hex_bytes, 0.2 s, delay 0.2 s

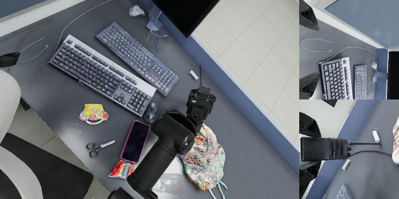R 507 681 343, 54 42 73, -83 42 38, 51. L -241 675 405, 45 58 68, 84 0 -55, 92. Camera 848, 32 88 36, 94 -35 0

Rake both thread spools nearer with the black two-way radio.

80680F7E7800800800E33800800800800800800000
